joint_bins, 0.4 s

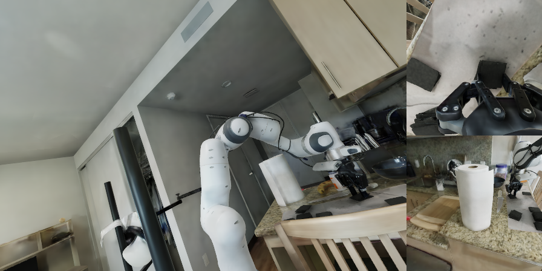R joints -6 18 -1 -109 2 127 9, 618 -77 19, -1 2 -100, 33 94 1, 43. Camera -203 -599 346, 41 89 22, 87 -31 -38

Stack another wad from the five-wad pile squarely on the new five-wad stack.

129 100 128 100 127 127 154 91
